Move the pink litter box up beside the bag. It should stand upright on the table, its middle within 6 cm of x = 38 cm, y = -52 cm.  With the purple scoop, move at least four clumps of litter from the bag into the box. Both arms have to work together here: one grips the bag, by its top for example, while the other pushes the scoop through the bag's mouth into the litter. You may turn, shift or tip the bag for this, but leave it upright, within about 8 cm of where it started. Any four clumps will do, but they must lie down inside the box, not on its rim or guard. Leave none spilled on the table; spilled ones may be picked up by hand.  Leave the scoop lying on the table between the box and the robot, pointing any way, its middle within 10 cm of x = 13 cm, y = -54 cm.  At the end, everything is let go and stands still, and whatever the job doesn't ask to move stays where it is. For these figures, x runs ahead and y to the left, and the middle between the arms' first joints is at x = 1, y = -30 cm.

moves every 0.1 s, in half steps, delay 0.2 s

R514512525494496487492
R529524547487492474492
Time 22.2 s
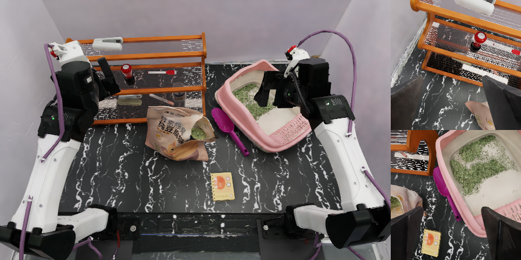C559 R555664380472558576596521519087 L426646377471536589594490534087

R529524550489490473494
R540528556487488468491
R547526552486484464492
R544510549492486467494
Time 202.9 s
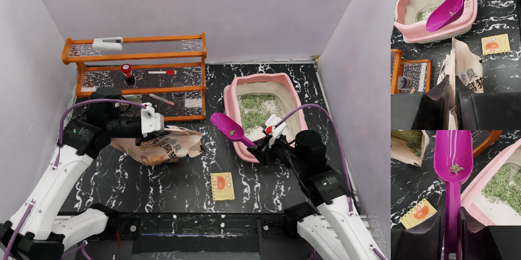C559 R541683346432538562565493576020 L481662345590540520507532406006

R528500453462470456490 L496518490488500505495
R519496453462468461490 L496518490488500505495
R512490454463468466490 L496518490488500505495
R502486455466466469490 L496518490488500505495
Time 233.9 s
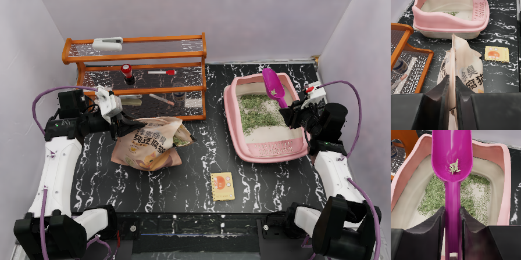C559 R575687386461524589592505539020 L461666356594518528528507404006

R573468569510512493490 L525374483550500490495
R573472566510512493490 L536372481553494493495
R575472564510512491490 L546374480554488491495
R573478566510512491490 L556364481553486487495
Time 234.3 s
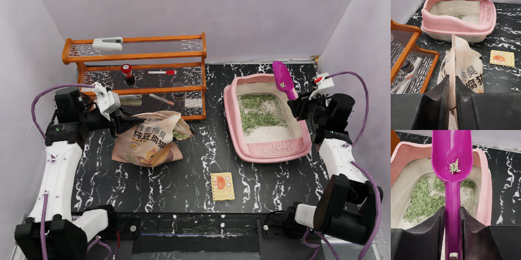C559 R584687394467526591594506532020 L461663358592516535534509406006

R572482567508512490490 L556356487553480481495
R552480548508508490490 L539360492555484483495
R553482546508510490490 L533346500559480479495
R537476529509506489490 L517344504563484480495
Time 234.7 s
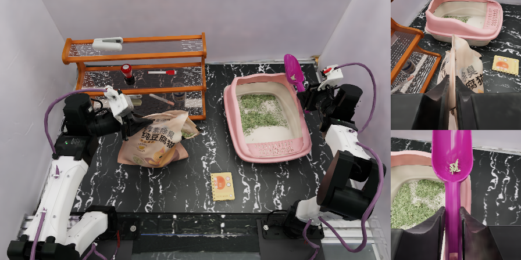C559 R594689404473527592596506526020 L469663356589518542541510409006

R527474524510504491490 L508344503566486481495
R516474512509504492490 L506338497569494481495
R512470508510502491490 L505338493569498478495
R511470506510502491490 L508338488569502478495
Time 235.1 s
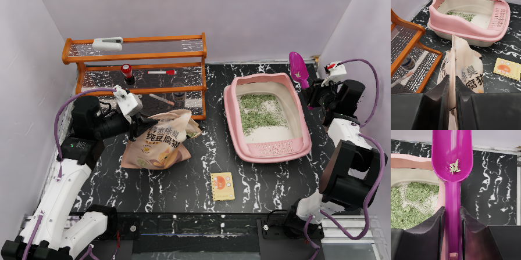C559 R599690408476528593597506524020 L471664357585520549548508413006

R510470508510500491490 L511336485569504478495
R508472506509500492490 L511340485568506479495
R507474505509500495490 L510352491565506482495
R523496522502504496490 L522360504560496480495
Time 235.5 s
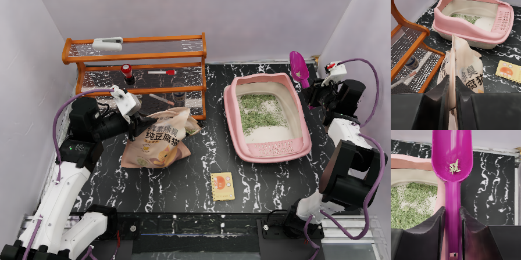C559 R599689408477528593597503523020 L470661357584517551550510414006

R538516541497508497490 L533364516558486477495
R551532559493510498490 L541364522555474474495
R552560563486512499490 L534364529551464470495
R549574560482512501490 L526362538548456464495
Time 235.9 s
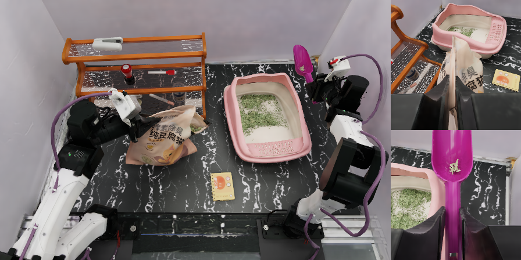C559 R603685413479525595597499522020 L476655353586510550549513414006

R545572559482512501490 L518358546547450460495
R529554538486508502490 L502358550550454463495
R513542515487504504490 L488362552551460464495
R502530496490502504490 L478366553551468467495
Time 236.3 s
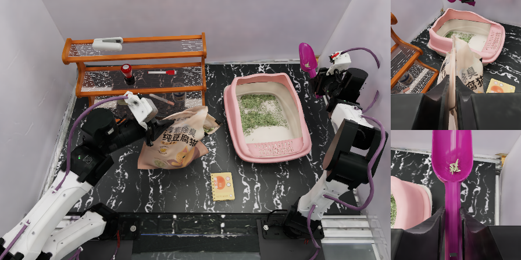C559 R611693423485529594599498516020 L485653351583509555554511417006

R511542512489502502490 L490366552547464463495
R524560532486506502490 L510368550545460457495
R535578547483508502490 L526366549542456454495
R536600546481508503490 L536368546538454449495
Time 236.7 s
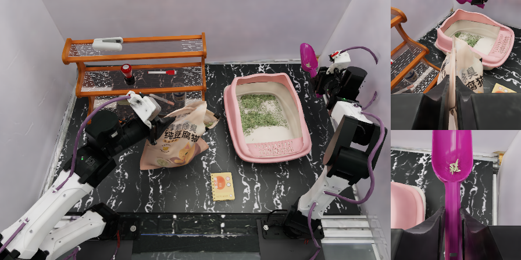C559 R613694426486530594599498515020 L485653353577509563563511423006

R532608538481508503490 L533372548534452448495
R520580522484504503490 L512362546536456448495
R511550509489504502490 L488352546539462448495
R503520500493502501490 L472344544543466450495
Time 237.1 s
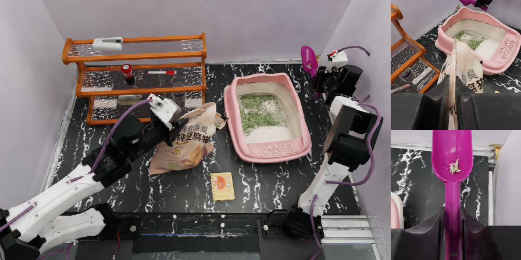C559 R618706434490536593599498511020 L495657354571511570569509428006

R500508497 L470340541545470451495
R497510497 L473342536545474451495
R495514494494500503490 L479344530545478454495
R495514494496500504490 L482348527543482455495
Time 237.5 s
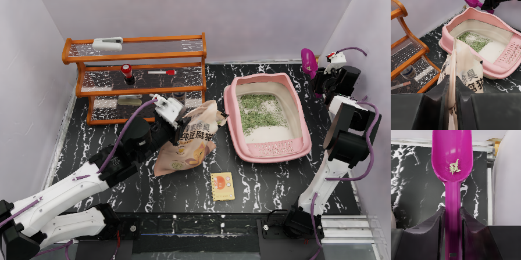C559 R620709435491537593599498510020 L495657356566510575574508433006

R495514494 L485356522542486457495
R500522503 L499368517536488456495
R505550512496500501490 L515384511532492458495
R509576522 L531404501526498463495
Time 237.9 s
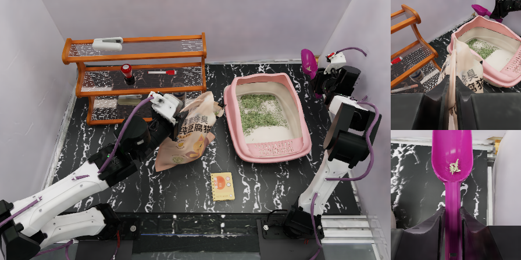C559 R620709435491538592599498510020 L493652359561504580579509439006

R509590522 L530426494523502466495
R505586517 L526442484523508469495
R502562511501500499490 L518462481518510470495
R500542508 L512482481515510472495
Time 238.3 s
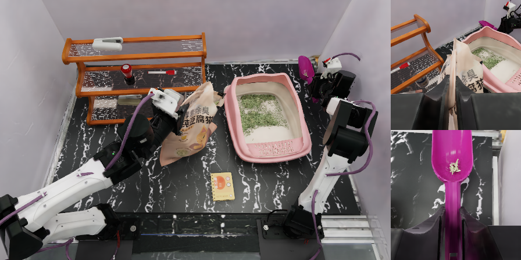C559 R621721436491542590600501510020 L494649361556499583583509445006

R498524507506500497490 L505506479512510478495
R497516506 L501528475508512482495
R496512501503500497519 L490536468508512482495
R494512500501500499519 L483532464511510479495
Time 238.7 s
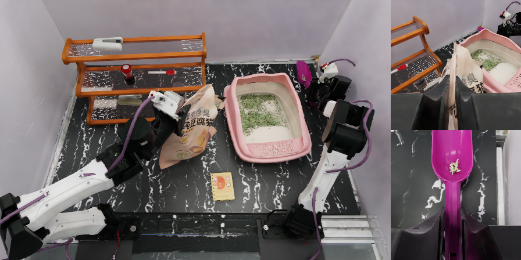C559 R621727438491542590600501509020 L495651361556497583583508445006

R493506501504498499518 L481530461511512476495
R494502503507498499500 L481528461513512475495
R494498503521496500500 L483528467511510476495
R492496500534494502500 L487530471508510479495
